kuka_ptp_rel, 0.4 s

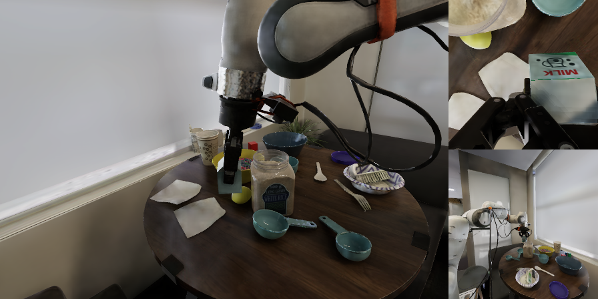R joints 17 16 12 -88 -1 114 -12, 609 324 154, 13 13 -98, -66 75 1, 52. Camera 293 622 393, 68 -62 -38, -70 -71 -8

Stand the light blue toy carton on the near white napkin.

PTP_REL {A1 2.15, A2 10.40, A3 -2.21, A4 10.89, A5 -1.90, A6 -0.31, A7 7.87}
GRIP(12.9)
